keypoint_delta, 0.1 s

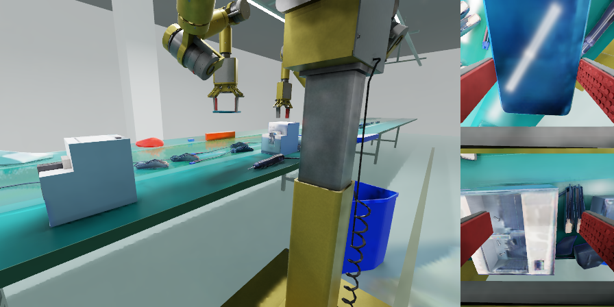R 310 47 1172, -2 100 -4, 75 4 66, 83. L -18 6 825, 0 100 1, 97 0 -26, 79. Camera 239, 0 22 98, 100 0 0

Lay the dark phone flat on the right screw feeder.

R468499491491497499498503490 L500500500480500505520500495
